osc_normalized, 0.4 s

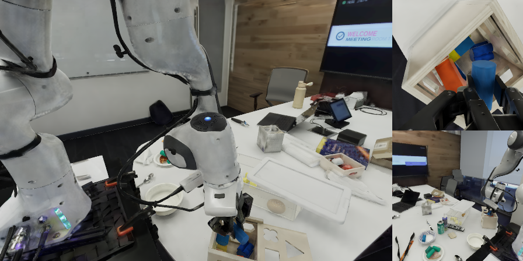R 398 -272 156, 23 -9 -97, 97 2 23, 27. Camera 124 -517 628, 47 77 -43, 85 -52 -1

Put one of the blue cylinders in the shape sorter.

[0.041, -0.012, -0.172, 0.000, 0.000, 0.000, 1.00]
